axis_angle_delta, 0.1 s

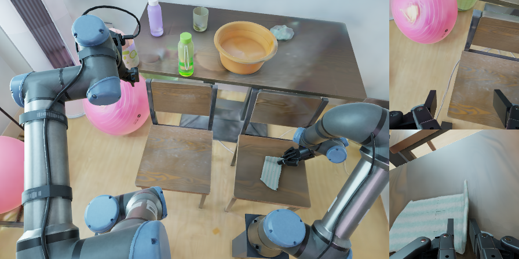R 393 -441 33, -12 75 -65, 90 -19 -39, 21. L 399 279 549, 34 6 -94, 18 -98 0, 67. Camera -155 4 1180, 52 1 -85, 7 -100 3

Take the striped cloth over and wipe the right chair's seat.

right position: 0.6 -1.0 0.9; rotation: -0.48 -0.88 -0.01 2.6; gripper: 3.0
left position: 0.0 0.0 0.0; gripper: 6.8
